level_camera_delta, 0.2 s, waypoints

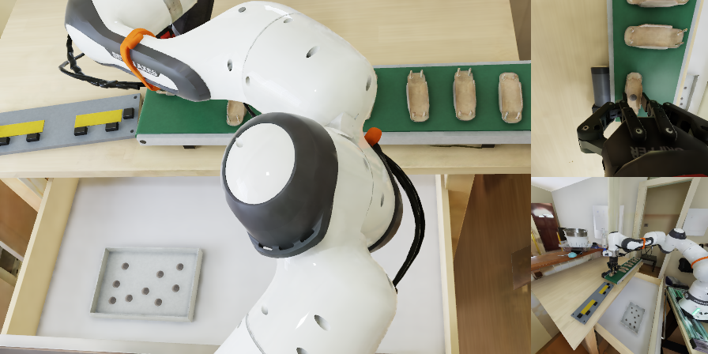R -291 783 671, 2 100 0, -13 0 -99, 32. Camera 848, -15 85 50, 98 17 0

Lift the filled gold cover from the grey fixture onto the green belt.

R499505503500499502483
